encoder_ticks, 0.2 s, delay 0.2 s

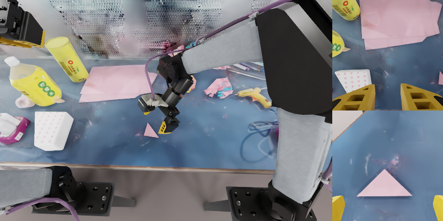R joints 38 121 81 -49 -45 -88, 233 62 49, -42 57 -71, 80 60 0, 89. L joints 13 78 98 -83 6 11, 278 316 309, 47 -1 -88, 0 -100 1, 23. Camera -17 4 461, 59 3 -81, 3 -100 -2
2483,3421,2974,1492,1537,1051,89,2197,2935,3167,1100,2120,2174,23

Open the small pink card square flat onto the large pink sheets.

2498,3437,2924,1574,1537,1072,89,2197,2935,3167,1100,2120,2174,22
